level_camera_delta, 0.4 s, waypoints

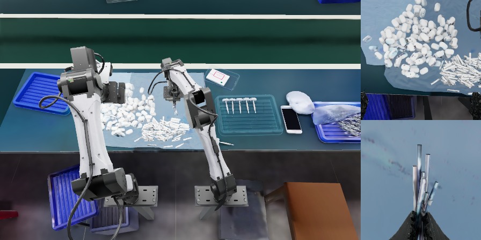R -22 931 628, 0 100 -1, 100 0 2, 10. L -242 624 446, -3 87 48, 100 1 3, 94. Camera 945, 1 87 49, 100 -1 0

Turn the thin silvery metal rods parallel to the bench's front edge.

R503500495499468499497
